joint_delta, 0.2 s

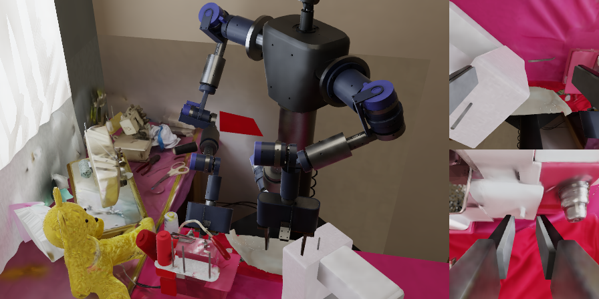R joints 132 -102 -127 -58 9 60 15, 472 148 58, 46 40 -79, 66 -75 0, 19. L joints 26 105 -121 -105 68 144 7, 410 486 334, 0 1 -100, 69 -73 -1, 90. Camera 1116 1241 1359, -46 -69 -56, -83 56 0

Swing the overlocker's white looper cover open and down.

R502496499508497497502499
